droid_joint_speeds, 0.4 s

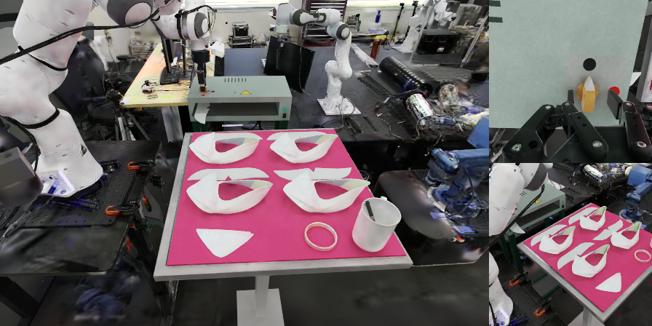R joints -1 44 60 -108 -46 122 -102, 383 486 140, -1 -1 -100, 1 -100 1, 50. Camera 531 -680 632, 2 78 -63, 100 -4 0

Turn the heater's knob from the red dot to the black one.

[-0.01, -0.03, 0.03, 0.02, 0.04, -0.06, -0.02, 0.33]
